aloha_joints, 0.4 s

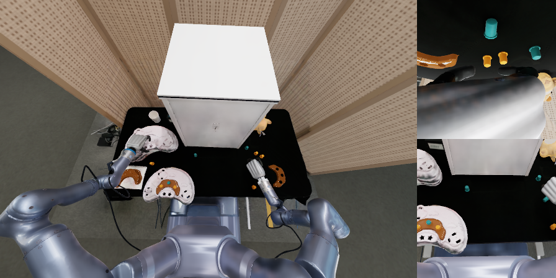R joints 30 -87 -13 -80 -72 77 -75, 379 -354 89, 41 -50 -77, 78 63 0, 35, tips 5 99 113, -7 129 139, -14 88 86, -30 82 72, -47 87 67. L joints -46 -66 1 -84 45 40 14, 477 352 135, -2 -20 -98, 100 6 -4, 62, tips -14 97 127, -7 146 141, 8 84 88, 24 83 75, 41 91 65. Camera 222 -24 901, 37 -1 -93, 0 -100 2
[-0.803, -1.154, 0.026, -1.467, 0.784, 0.701, 0.242, 0.66, -0.014, 0.097, 0.127, -0.007, 0.146, 0.141, 0.008, 0.084, 0.088, 0.024, 0.083, 0.075, 0.041, 0.091, 0.065, 0.521, -1.519, -0.224, -1.391, -1.251, 1.337, -1.315, 0.36, 0.005, 0.099, 0.113, -0.007, 0.129, 0.139, -0.014, 0.088, 0.086, -0.030, 0.082, 0.072, -0.047, 0.087, 0.067]

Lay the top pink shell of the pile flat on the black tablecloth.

[-0.728, -1.012, 0.039, -1.676, 0.943, 0.757, 0.225, 0.18, -0.014, 0.097, 0.127, -0.007, 0.146, 0.141, 0.008, 0.084, 0.088, 0.024, 0.083, 0.075, 0.041, 0.091, 0.065, 0.521, -1.519, -0.224, -1.391, -1.251, 1.337, -1.315, 0.35, 0.005, 0.099, 0.113, -0.007, 0.129, 0.139, -0.014, 0.088, 0.086, -0.030, 0.082, 0.072, -0.047, 0.087, 0.067]
